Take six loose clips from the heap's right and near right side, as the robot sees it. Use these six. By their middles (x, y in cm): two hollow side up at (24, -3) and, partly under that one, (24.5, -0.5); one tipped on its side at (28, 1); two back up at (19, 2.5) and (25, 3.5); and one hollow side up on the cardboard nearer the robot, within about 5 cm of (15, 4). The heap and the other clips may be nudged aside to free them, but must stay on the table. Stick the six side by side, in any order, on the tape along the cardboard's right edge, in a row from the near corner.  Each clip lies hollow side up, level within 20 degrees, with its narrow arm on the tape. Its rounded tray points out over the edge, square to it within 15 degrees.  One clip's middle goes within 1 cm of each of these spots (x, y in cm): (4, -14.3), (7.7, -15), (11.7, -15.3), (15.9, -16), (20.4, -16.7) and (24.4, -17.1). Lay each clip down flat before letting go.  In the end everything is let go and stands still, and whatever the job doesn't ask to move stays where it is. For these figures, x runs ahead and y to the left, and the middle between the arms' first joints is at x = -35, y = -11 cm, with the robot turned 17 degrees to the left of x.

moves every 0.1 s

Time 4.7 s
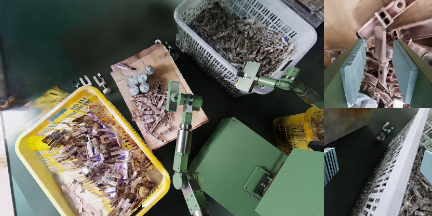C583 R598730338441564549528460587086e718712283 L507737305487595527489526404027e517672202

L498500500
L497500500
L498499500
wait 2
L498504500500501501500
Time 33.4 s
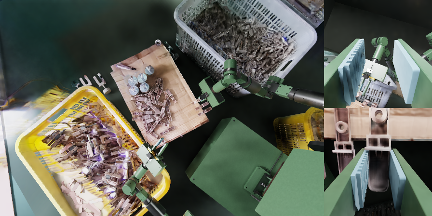C583 R559744299482598491452500588019e643716302 L500695240553455572564465431028e520718130

R502520500502500498490
R501512500
R501506500e503500504
R500502500e501499505
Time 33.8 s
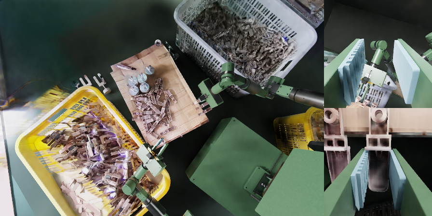C583 R560749299484598492452499588019e645716302 L500695239553455572564465431028e520718130

hold
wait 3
R500501500
R499502500
R499502500
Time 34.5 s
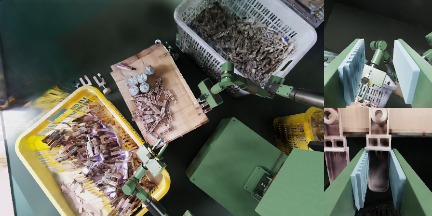C583 R560749299484598492452499588019e645716302 L500695239553455572564465431028e520718130

R499501500
R499502499
R499503499
R500500500
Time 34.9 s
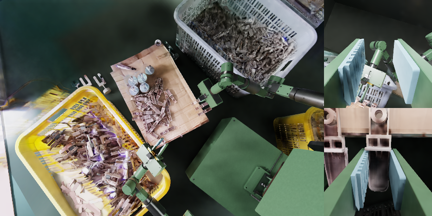C583 R559750299484598492452499588019e645716302 L500695239553455572564465431028e520718130

R500500500
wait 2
R500500500500500500514
R500500499500500500508
hold
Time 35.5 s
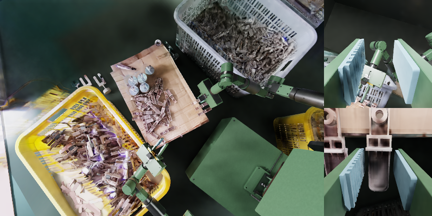C583 R559750299484598492452499588029e645716302 L500695239553455572564465431028e520718130

hold
R502491501
R503482502
R504474503
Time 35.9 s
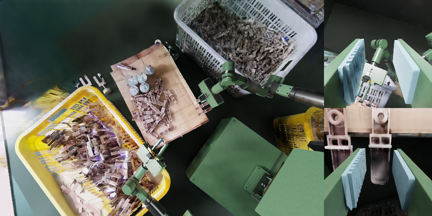C583 R560745299484598492452499588028e644715303 L500695239553455572564465431028e520718130

R504470503
R493476503501499500500
R483483503502499499500
R463488504505498498488e461479511
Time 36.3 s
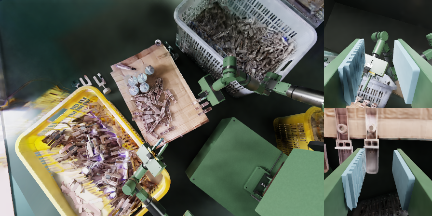C583 R556736301485599494451498587024e635711306 L500695239553455572564465431028e520718130

R447490505507497497488e449471510
R438489506508497497494
R437489505508497496500
R438491504507497496500
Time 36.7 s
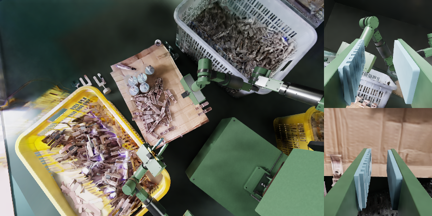C583 R531733304492600504448492585016e613697307 L500695239553455572564465431028e520718130

R440493504507497497500
R456503504506497498500
R471511503504498499500
R487518502
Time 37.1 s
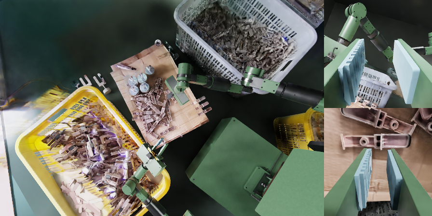C583 R515736306494599511445488583016e599686303 L500695239553455572564465431028e520718130

R495519501e500506489
R499513501e501507490
R500507499
R500503500
